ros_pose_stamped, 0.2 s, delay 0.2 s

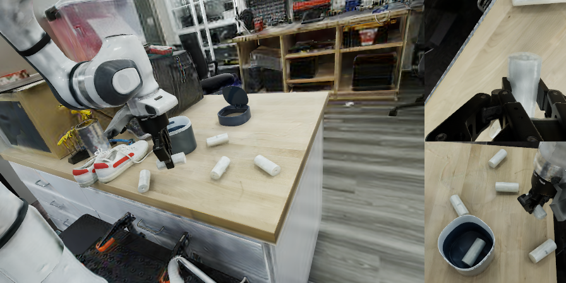R 380 40 83, 2 0 -100, 82 57 2, 31. Camera -21 -418 433, 71 52 -48, 48 -85 -22
pose: {position: {x: 0.3803, y: 0.0403, z: 0.0834}, orientation: {x: 0.461, y: 0.887, z: 0.005, w: 0.009}}
gripper: {position: 0.0309}

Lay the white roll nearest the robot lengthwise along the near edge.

pose: {position: {x: 0.3757, y: -0.0145, z: 0.0767}, orientation: {x: 0.081, y: 0.997, z: 0.000, w: 0.001}}
gripper: {position: 0.0000}
